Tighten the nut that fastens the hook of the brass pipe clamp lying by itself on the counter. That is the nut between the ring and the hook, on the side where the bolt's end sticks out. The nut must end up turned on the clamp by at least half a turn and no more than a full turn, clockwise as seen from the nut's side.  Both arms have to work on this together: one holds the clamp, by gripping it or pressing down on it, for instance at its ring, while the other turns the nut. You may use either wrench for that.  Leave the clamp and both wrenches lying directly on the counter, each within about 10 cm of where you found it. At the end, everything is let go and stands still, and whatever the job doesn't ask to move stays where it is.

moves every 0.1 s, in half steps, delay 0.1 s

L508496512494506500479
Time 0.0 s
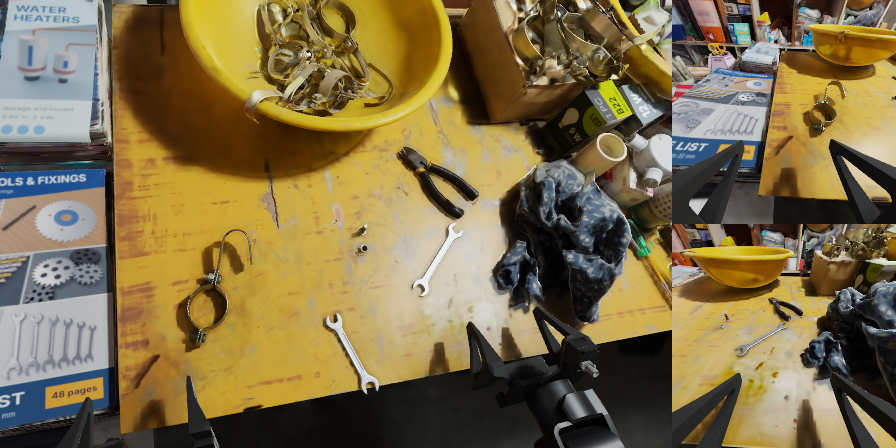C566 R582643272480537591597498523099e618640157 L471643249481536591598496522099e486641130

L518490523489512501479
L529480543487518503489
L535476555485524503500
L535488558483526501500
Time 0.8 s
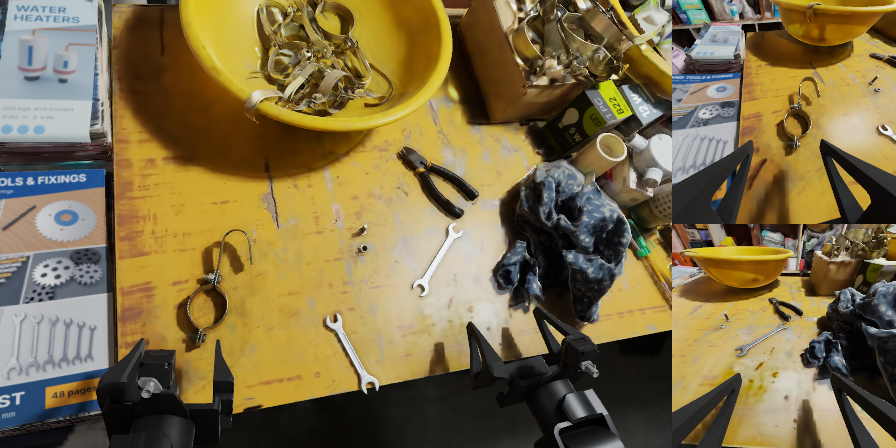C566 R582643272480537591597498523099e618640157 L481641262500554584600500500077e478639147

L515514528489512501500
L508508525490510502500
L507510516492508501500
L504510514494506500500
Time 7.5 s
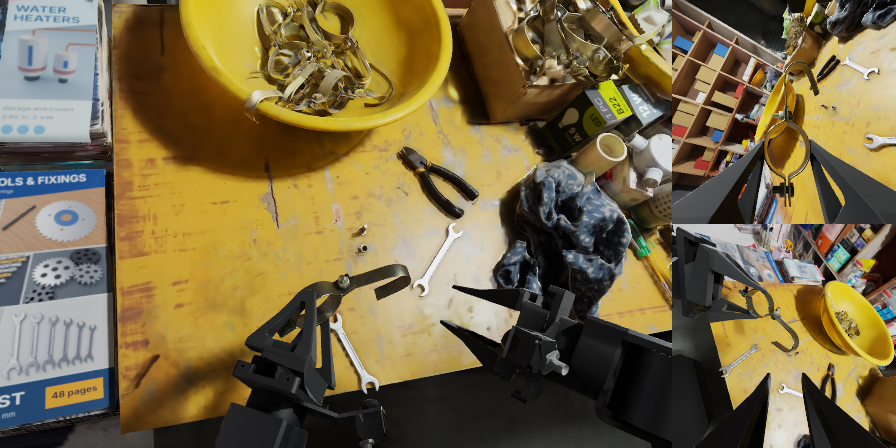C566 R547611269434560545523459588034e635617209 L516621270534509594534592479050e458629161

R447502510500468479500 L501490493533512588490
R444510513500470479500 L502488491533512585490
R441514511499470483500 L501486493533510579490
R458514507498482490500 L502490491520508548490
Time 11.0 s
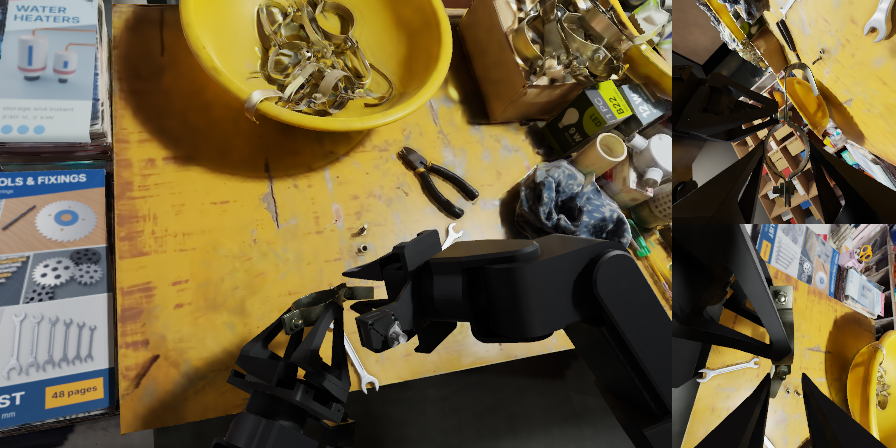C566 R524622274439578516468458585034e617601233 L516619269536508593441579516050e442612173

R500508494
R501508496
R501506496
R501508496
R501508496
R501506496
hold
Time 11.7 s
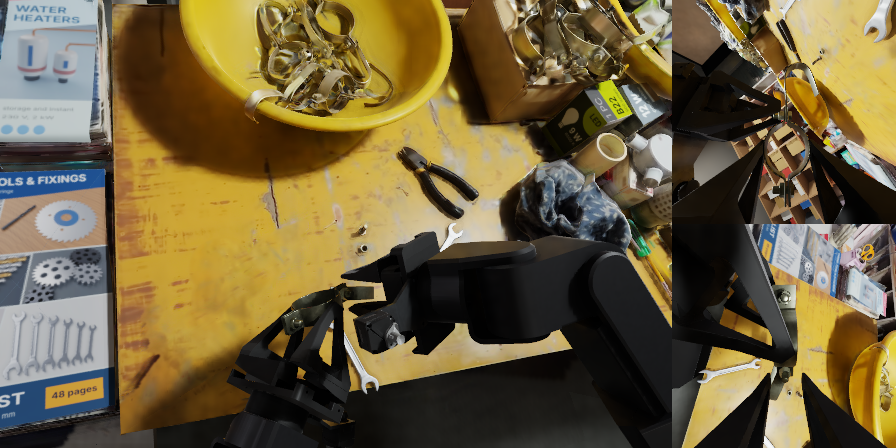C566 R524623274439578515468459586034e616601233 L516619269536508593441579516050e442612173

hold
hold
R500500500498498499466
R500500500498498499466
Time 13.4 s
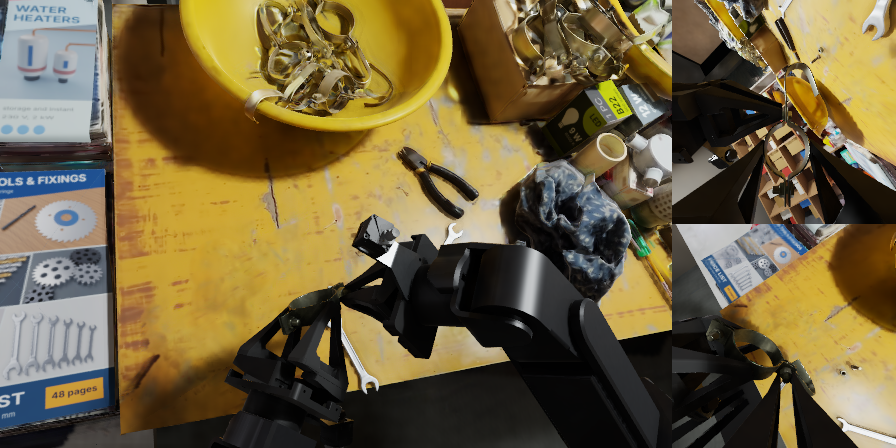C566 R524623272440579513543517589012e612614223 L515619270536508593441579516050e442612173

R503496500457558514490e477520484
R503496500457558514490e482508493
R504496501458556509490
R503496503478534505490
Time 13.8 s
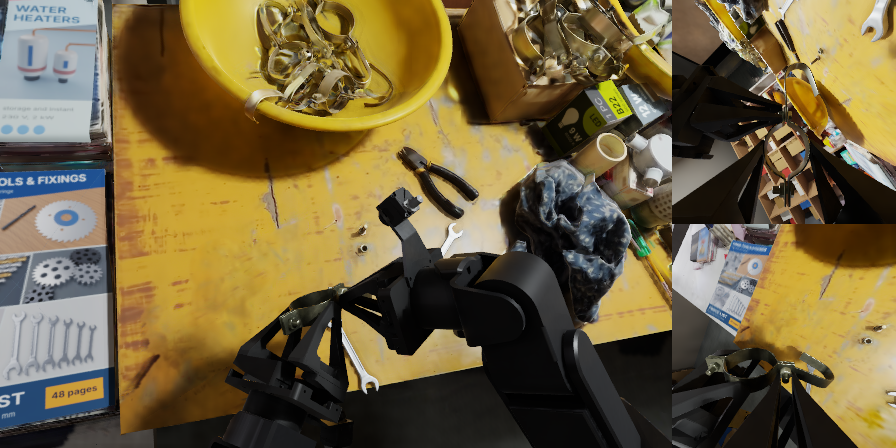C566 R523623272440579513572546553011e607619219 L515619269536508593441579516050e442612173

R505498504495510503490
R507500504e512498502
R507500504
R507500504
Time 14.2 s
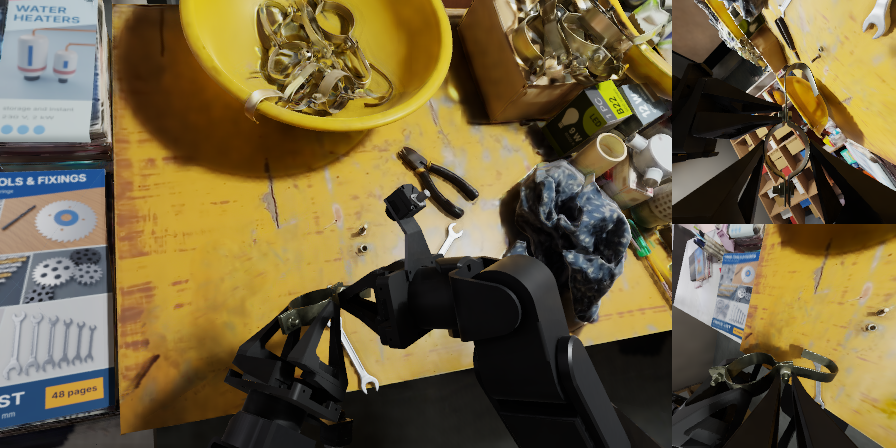C566 R523623272440579513575551542011e603619219 L515619270535508593441579516050e441612173

R509502502
R507500504
R509500505
R507502504
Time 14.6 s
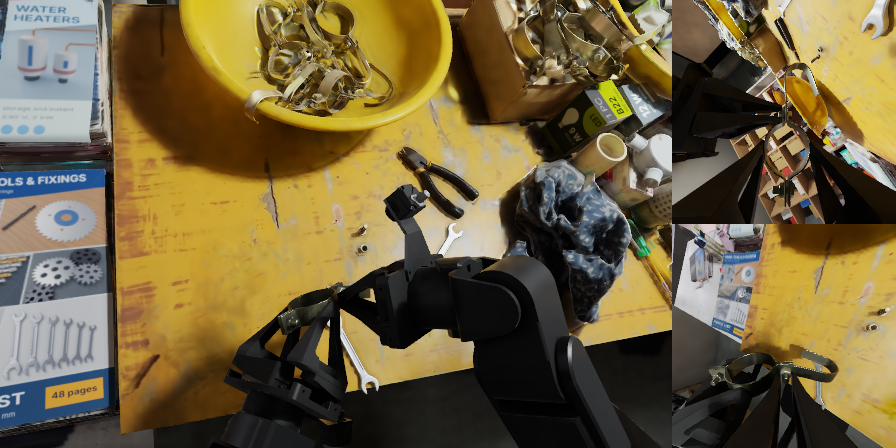C566 R523623272440579513575551542011e604619219 L515619270536508593441579516050e441612173

R507502504
R507500504
R506500502
R505500504
R503500503
R503502503
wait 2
R502500501500500500514
hold
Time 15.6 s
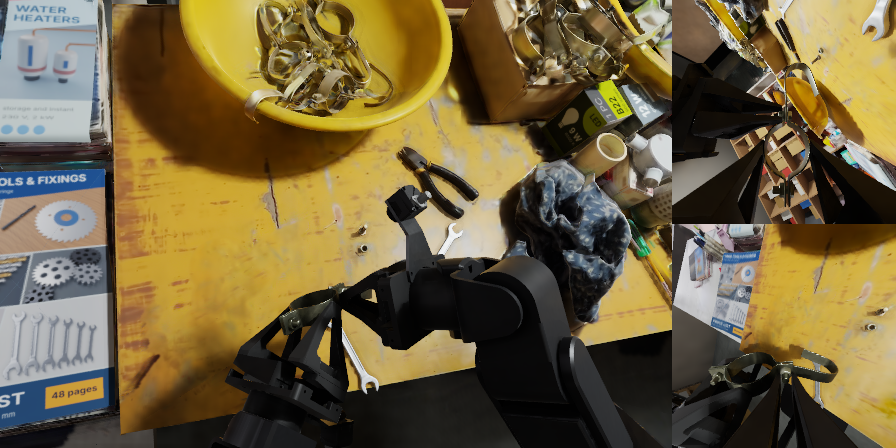C566 R523623272440579513575550543011e604619219 L515619269536508593441579516050e442612173

hold
R494498498500500500493
R493498496502500501491
R493498496502500501494
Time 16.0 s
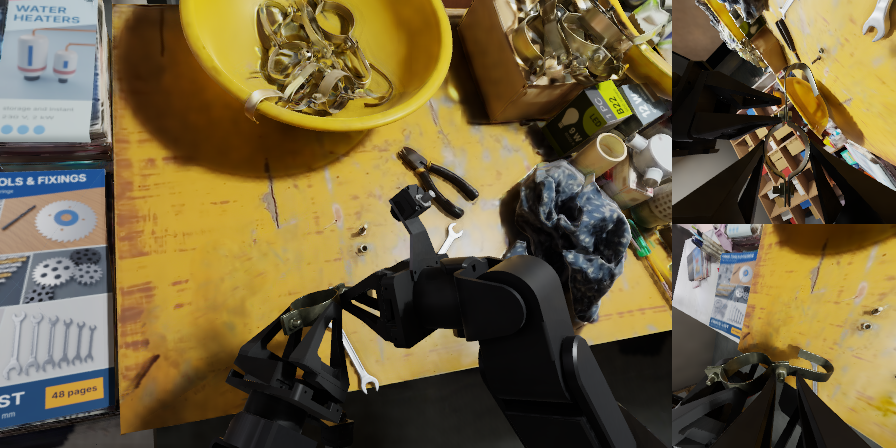C566 R524623272440579513575550543018e605619219 L515619269536508593441579516050e442612173

R497498500
R497498500
R497498500
R501492498
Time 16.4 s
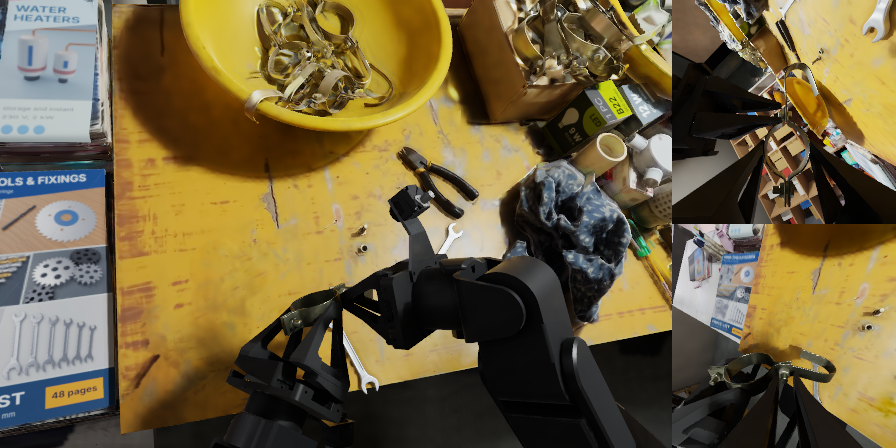C566 R524623272440579514575550543015e605619219 L516619269536508593441579516050e442612173

R507486498
R511480496e530478520
R514478496e541470526
R517484501529464490500
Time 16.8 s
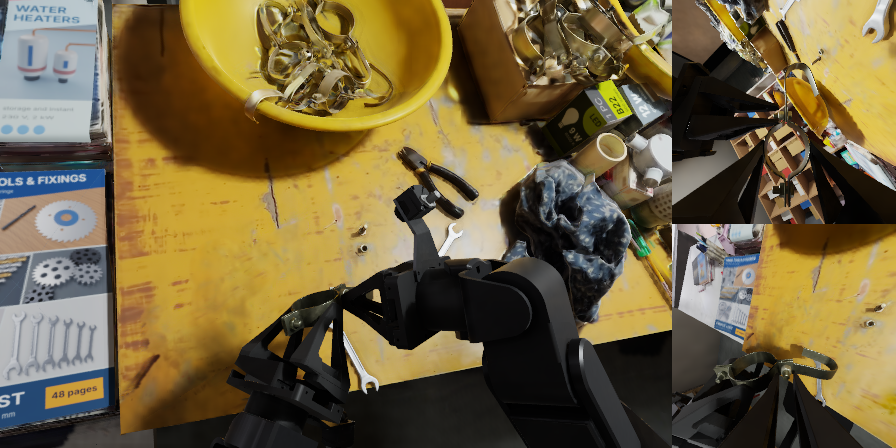C566 R525622271439578513576552540015e607618220 L516619269536508593441579516050e442612173

R506488500552434488500
R512504502557428482500e575432542
R512512505554428480500e568420547
R515512510556430477507
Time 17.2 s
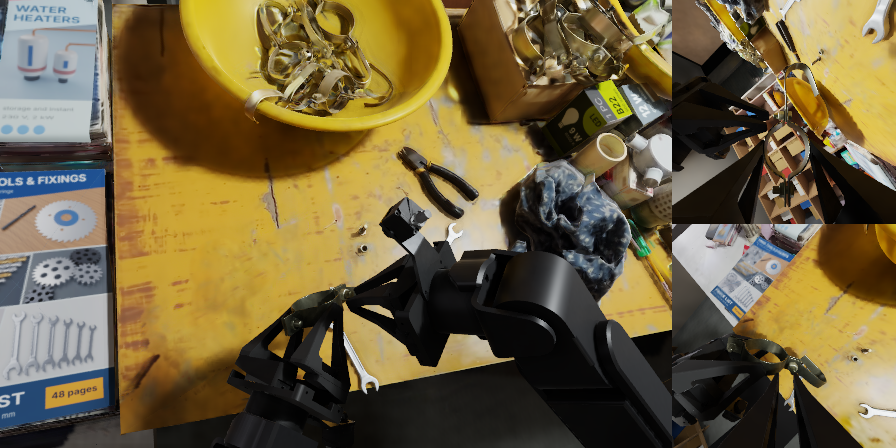C566 R525619271437577514549525584015e619608227 L516619269536508593441579516050e442612173

R511510509554430482507
R510514506552430481517
R515512513554432480513
R513506513555432481507
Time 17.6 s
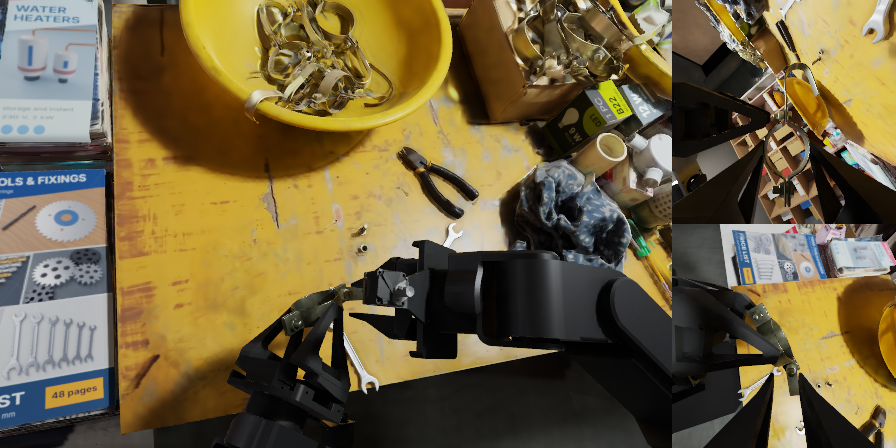C566 R525619271438577514497480598029e625595234 L516619269536508593441579516050e442612173

R509504511554432482500
R508504506551430483500
R506500502552430481500
R498500499527458489500
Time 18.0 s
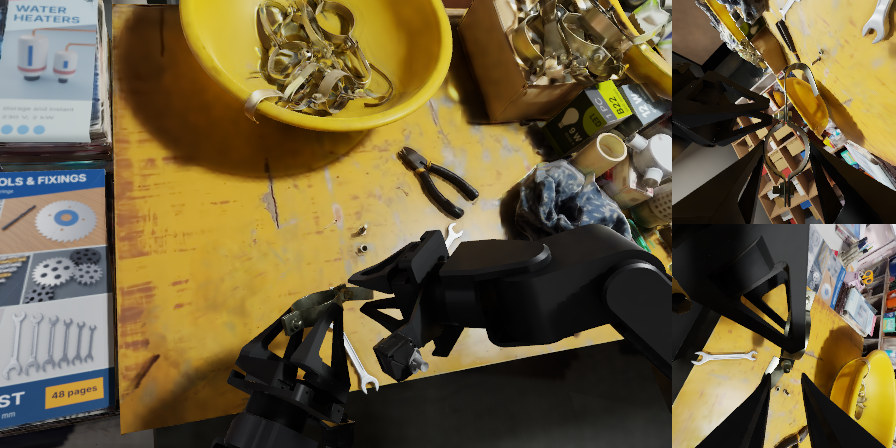C566 R526620274439578515448447567033e624585240 L516619269536508593441579516050e442612173

R489500488505484497500
R495510493
R494514495
R492514494
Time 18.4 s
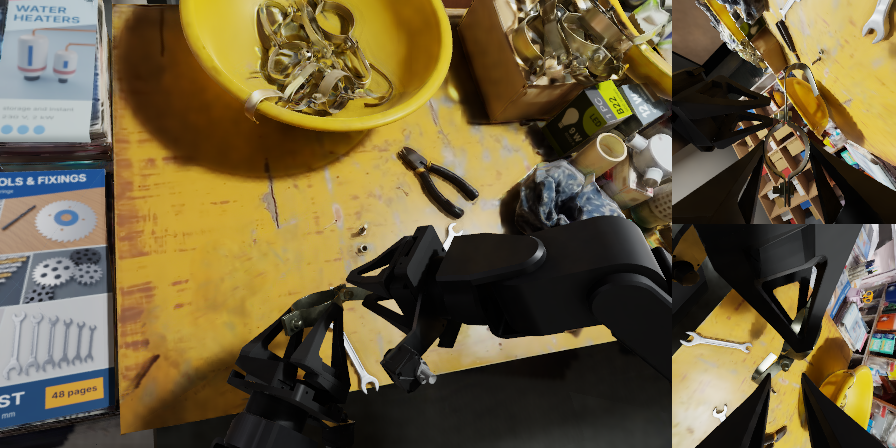C566 R526620274440578514440444556033e623581241 L516619269536508593441579516050e442612173

R494514495
R494510492
R494506492
R492506491
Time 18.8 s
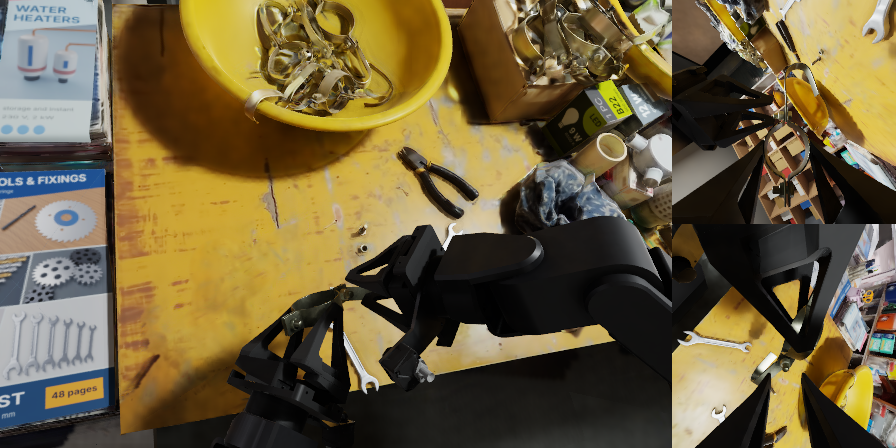C566 R526621274440579514439444556033e623581241 L516619269536508593441579516050e442612173

R492506491
R492506491
R492504494
R494502495
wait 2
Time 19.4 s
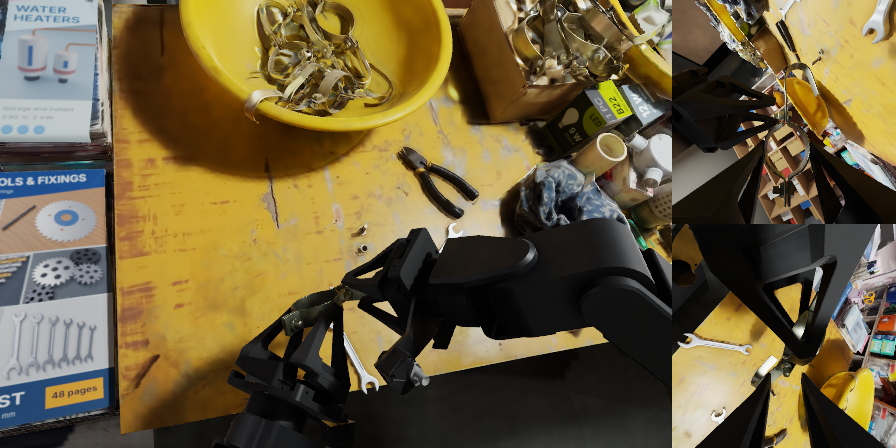C566 R525621274440579513439444556033e622581242 L516619269536508593441579516050e442612173

hold
R498504499500502500500
R496508499503504500500
R494508498
R494510492
R495506496
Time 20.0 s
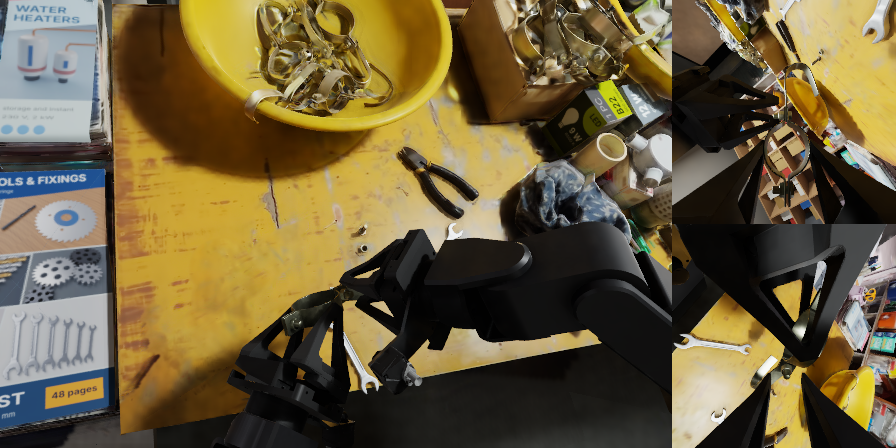C566 R524622274441579516440444556033e622582241 L516619269536508593441579516050e442612173

R500504497
R500504497
R501504498
R501504498
R501504498
R501504498
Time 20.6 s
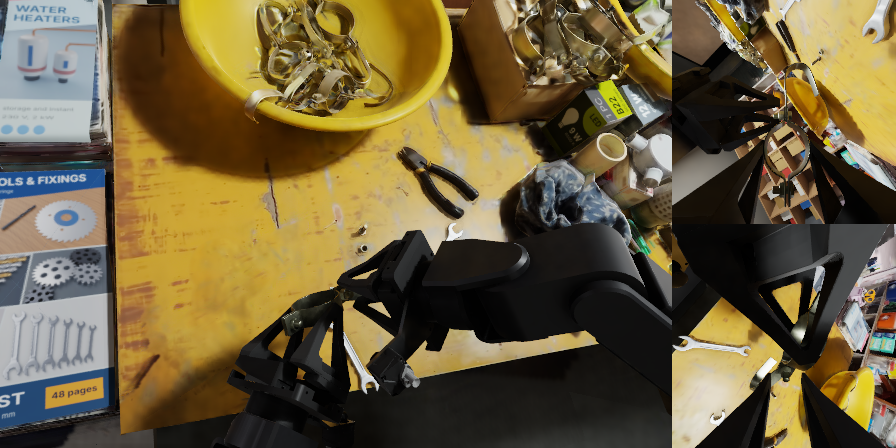C566 R524622274440579515440444556033e621582241 L516619269536508593441579516050e442612173

R501504498
hold
hold
hold
R500500500500500500467
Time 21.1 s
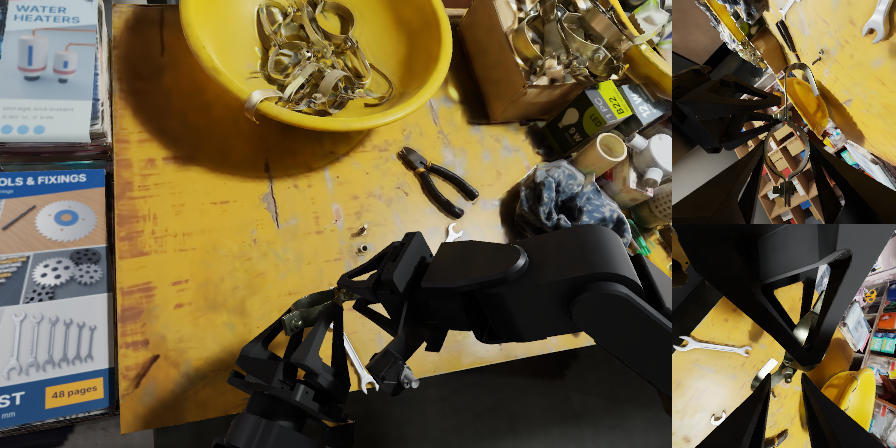C566 R524623274441579515440444556033e621582241 L516619269536508593441579516050e442612173

R500500500500500500467
R500500500500500500481
R501500498500500500489
R501500498500500500489
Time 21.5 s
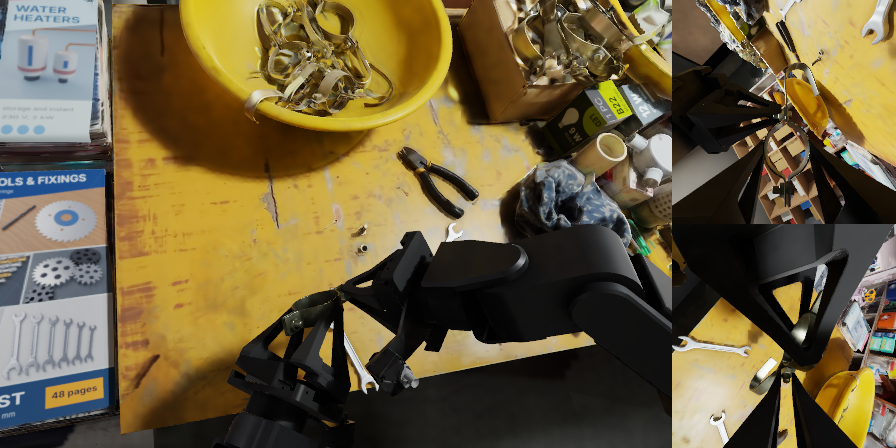C566 R524623274440579516440443556011e621583241 L516620269536508593441579516050e442612173

R501500498498500499489
R501502498478528505490
R501502498458554509490
R497506500450562516490
R497502500452562517490
R498502499453564515490
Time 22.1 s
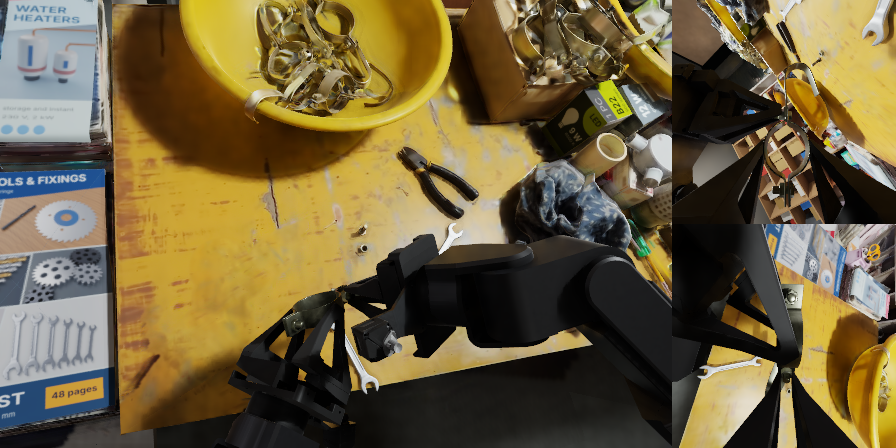C566 R524623273441580515470461587011e621593237 L516620269536508593441579516050e442612173

R498500499453564513490
R500498497454562511490
R498496499454562514490
R498494499455562517490
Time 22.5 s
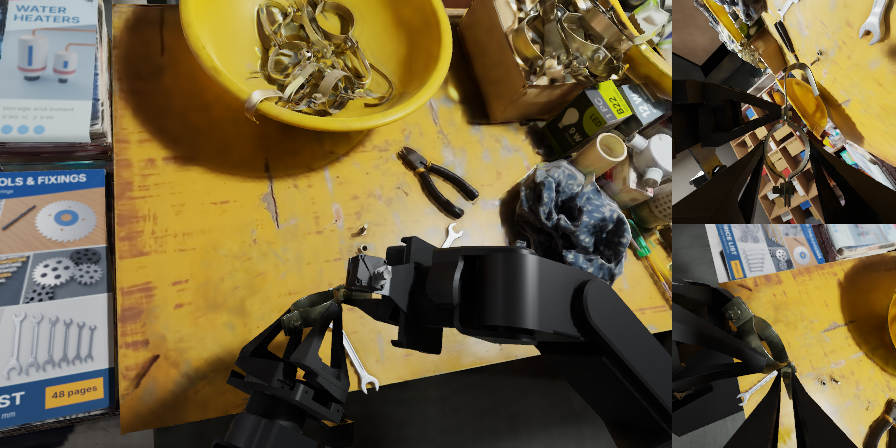C566 R524624273442580515518495598011e619604230 L516620269536509593441579516050e442612173

R498494499453564515490 L501496498
R498492499453564515490 L501494498
R500492500454564514490e474524484 L501494498
R499492502454564514490e475514492 L501494498
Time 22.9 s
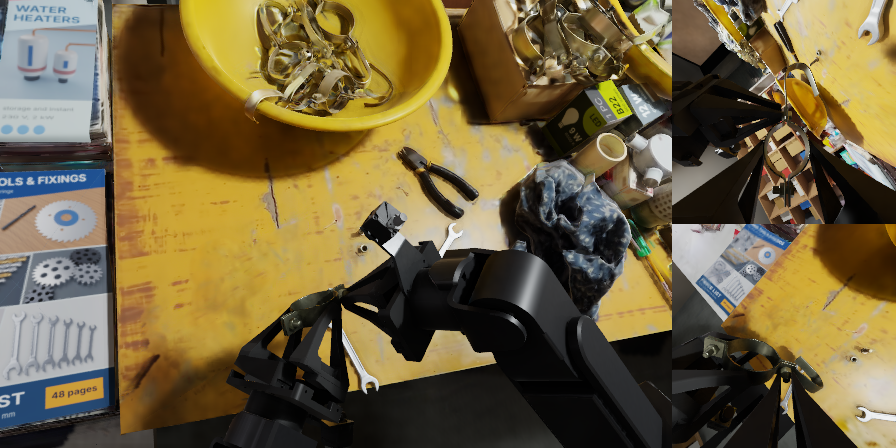C566 R524624272441580514560531574011e613614224 L516620269536509593441579515050e442612173

R499490502457560514490 L504494498
R499494504475536508490 L501494498
R502496504495510503490e497500500
R503496503e508494506 L501496498
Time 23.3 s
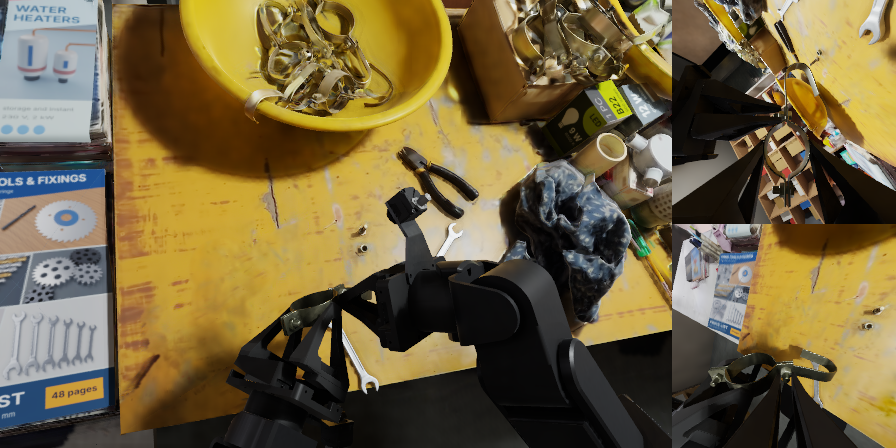C566 R523624272441579515576549542011e608616222 L515620269536509593441579515050e442612173

R503494505 L504496498
R505498504 L504496498
R506498502 L503496500
R506498502 L503496500
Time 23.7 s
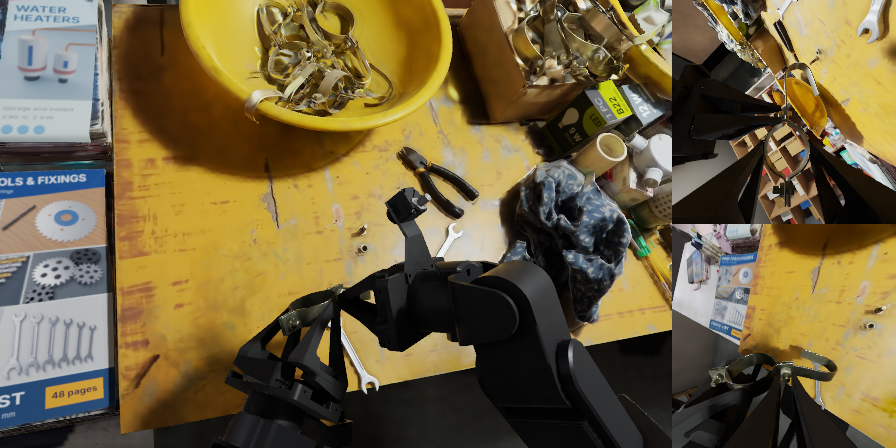C566 R523624272441579515576550541011e608616222 L515620269536509593441579515050e441612173

R505498504
R505498504
R505498504
R503498505
R503500503
R503500503
R503500503
R502500504
R502500504
R503500503
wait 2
R502500501500500500514
R502500501500500500505
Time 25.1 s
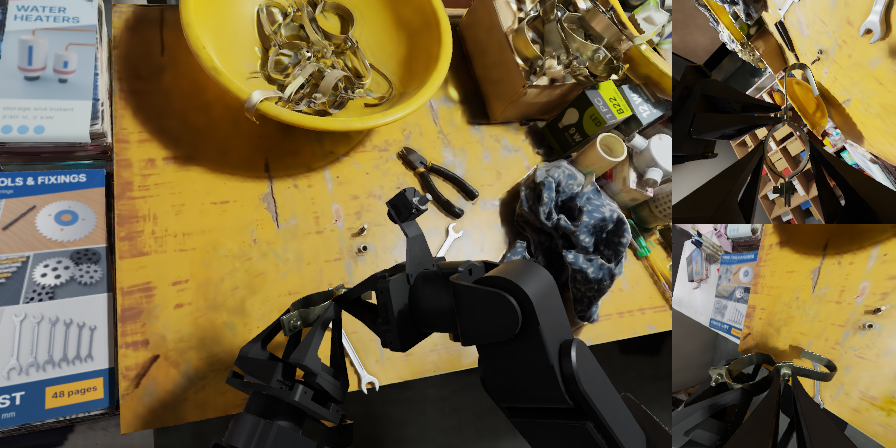C566 R523623271441579514576549542011e608616222 L515620269536508593441579516050e441612173

hold
R496500499 L496504502
R496500499 L496504502
R496502499 L496504502
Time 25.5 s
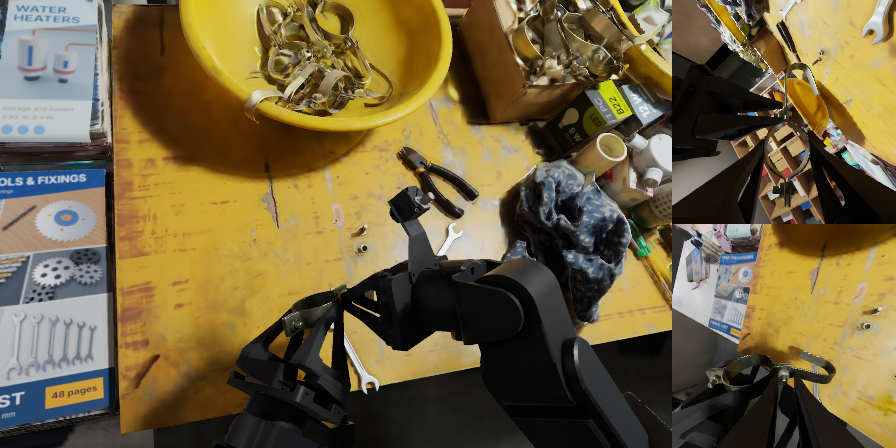C566 R524623272441579515576549542016e609615223 L516619269537508593441579516050e441612173

R496502499 L496504502
R501494498 L497504500
R505488497 L497504500
R511482496 L497504500
R515476494e538468524 L497504500
R532456493502500501514e557454529 L499504502491498482490
R552438494508498496514 L500504500484498460490
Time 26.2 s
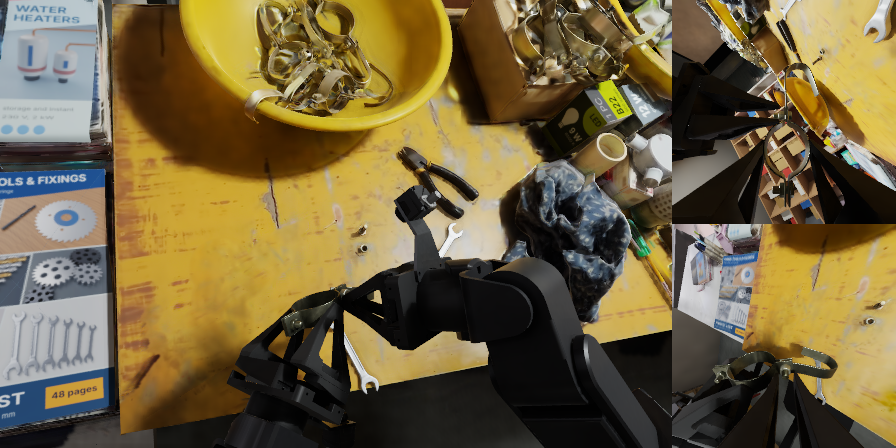C566 R526621271440579512576551539019e612613224 L516619269537508593443581516050e442612172

R529444490507498504509 L493504502487494468490
R523446482505496504500e541462519 L498514499479494456490
R529440478e549446525 L506510500473496433490
R536440491510496498500 L502506501480494446490
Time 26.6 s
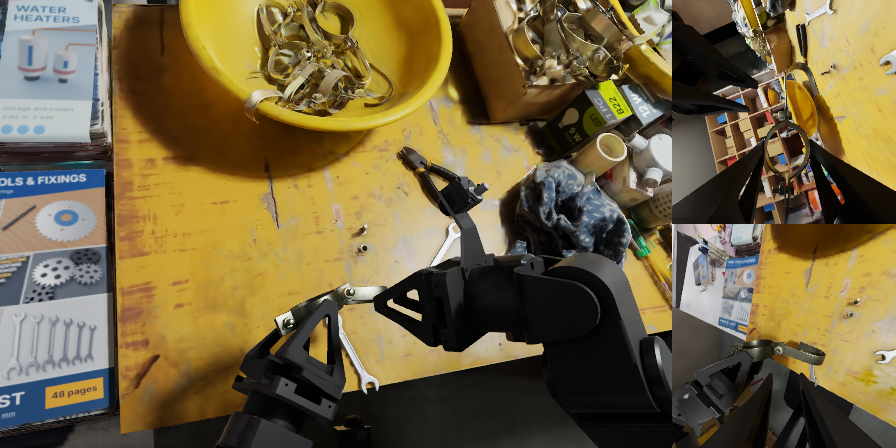C566 R533613270441579513577551538029e620606228 L516618269537508593472596503050e445617169

R530444483506496500500 L497514503474492441490
R529446475 L495514503467492421490
R530446483504496501500e548448514 L496512505465490414490
R523450491507496504500e547442516 L499518502462492411490
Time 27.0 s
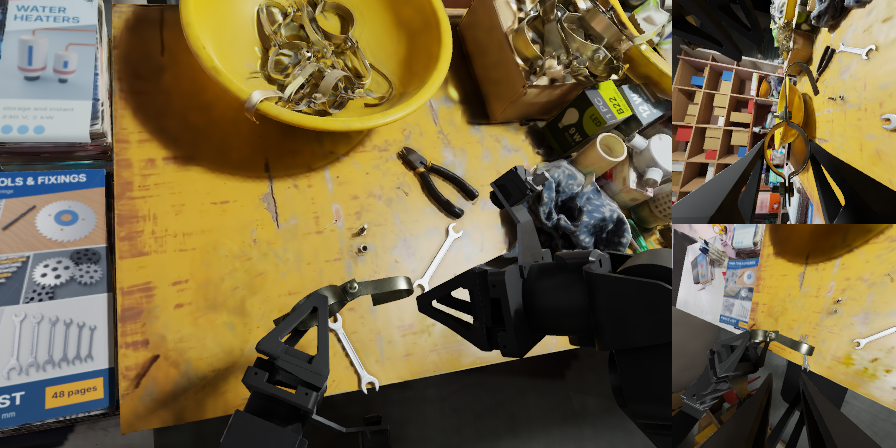C566 R540603268441580514577550539029e627599231 L516617269538507592523596483050e453625163

R515476492507496498500 L495512503464490412490
R500494484 L493514502464488415490
R493502484e512476507 L496516502469490427490
R493502484e516468508 L499516502476494441490
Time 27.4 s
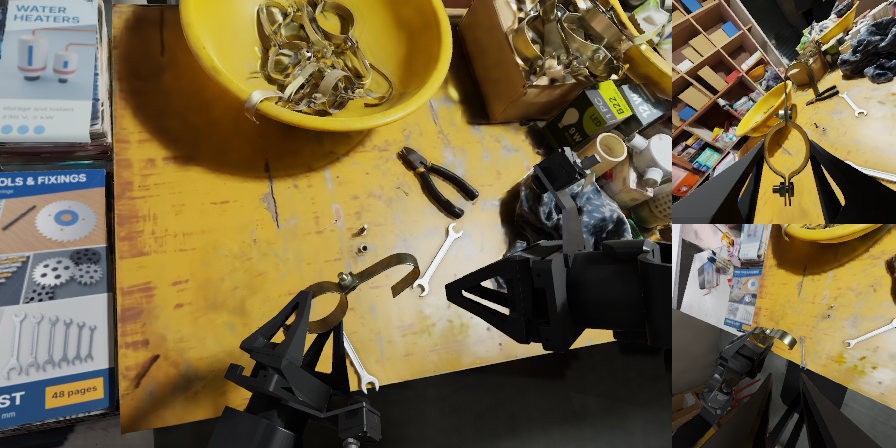C566 R543598269440579516577551539029e633591233 L516617269537507593574558466050e465633157

R502498491504496495500 L482524506479492466490
R499494492 L464532509479490488490
R493496489 L448536512474488491490
R495498493e515470507 L436540514469484490490
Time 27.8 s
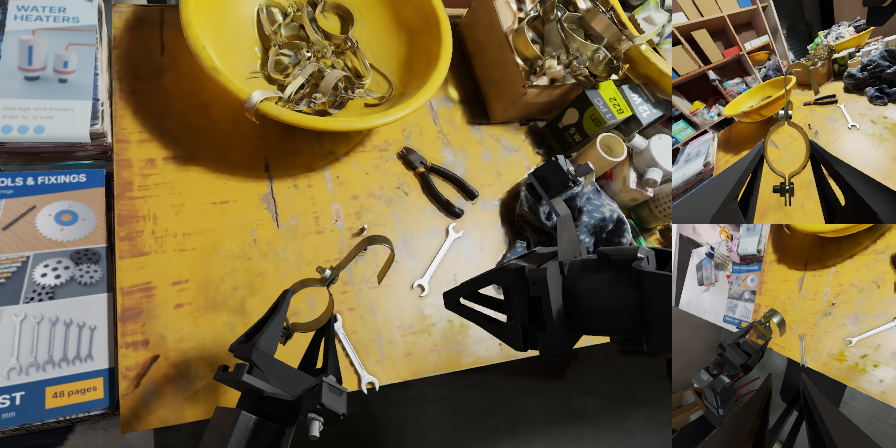C566 R543599268441580515577549540029e635588234 L512620270533514593587534464050e471636155

R495500496e516464508 L431542517471482491490
R510500503 L434540520472484490490
R504502501 L436542520472484490490
L436548520471482491490
